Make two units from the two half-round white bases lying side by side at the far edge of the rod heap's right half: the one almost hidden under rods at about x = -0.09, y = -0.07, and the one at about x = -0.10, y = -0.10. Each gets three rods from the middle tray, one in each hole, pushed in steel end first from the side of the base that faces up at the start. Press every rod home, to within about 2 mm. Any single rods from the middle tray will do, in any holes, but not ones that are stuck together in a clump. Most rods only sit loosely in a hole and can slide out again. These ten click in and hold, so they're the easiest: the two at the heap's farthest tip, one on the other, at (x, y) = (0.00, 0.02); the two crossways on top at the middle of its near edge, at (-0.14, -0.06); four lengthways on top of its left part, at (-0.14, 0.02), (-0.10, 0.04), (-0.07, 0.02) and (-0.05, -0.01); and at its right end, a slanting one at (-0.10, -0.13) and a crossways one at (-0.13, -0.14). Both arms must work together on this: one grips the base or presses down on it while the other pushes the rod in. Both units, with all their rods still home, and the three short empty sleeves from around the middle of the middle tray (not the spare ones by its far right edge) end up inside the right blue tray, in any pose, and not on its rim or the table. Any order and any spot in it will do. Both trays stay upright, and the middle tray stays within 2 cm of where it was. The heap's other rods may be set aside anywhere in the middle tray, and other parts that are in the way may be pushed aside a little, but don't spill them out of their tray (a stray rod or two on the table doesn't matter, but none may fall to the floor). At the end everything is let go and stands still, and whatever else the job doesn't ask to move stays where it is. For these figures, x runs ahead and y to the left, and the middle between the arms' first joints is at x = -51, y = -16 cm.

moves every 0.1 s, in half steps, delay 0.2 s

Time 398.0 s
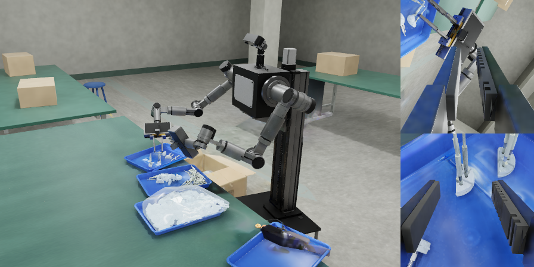C520 R440701726510563423401503490036e495667812 L463663673451524584449414494011e565669622

R499484508
R499490504
R499496502
hold
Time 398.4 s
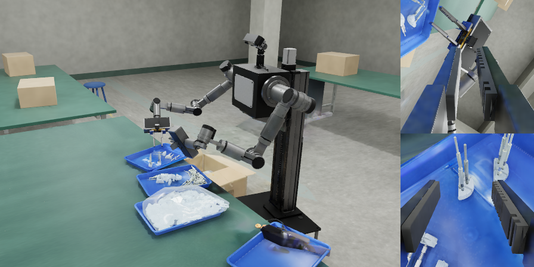C520 R439696729510563423401503490036e494666814 L463663673451524584449414494011e565669622

hold
hold
hold
hold
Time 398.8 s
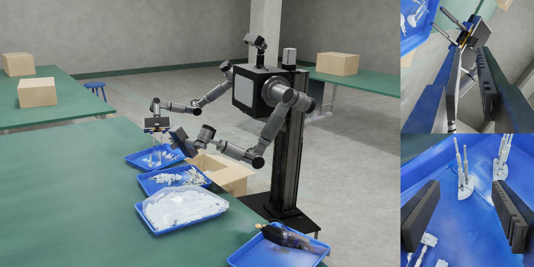C520 R439695729510563423401503490036e494666814 L463663673451524584449414494011e565669622

hold
hold
hold
hold
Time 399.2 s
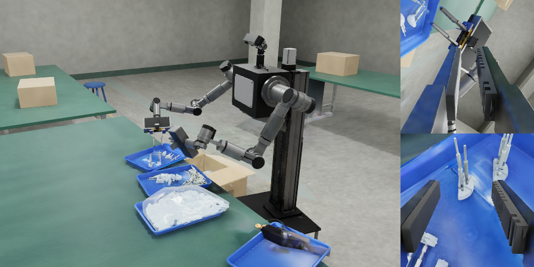C520 R439695729510563423401503490036e494666814 L463663673451524584449414494011e565669622

hold
hold
hold
hold
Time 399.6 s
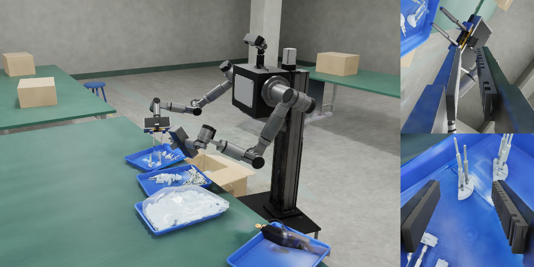C520 R439695729510563423401503490036e494666814 L463663673451524584449414494011e565669622

done
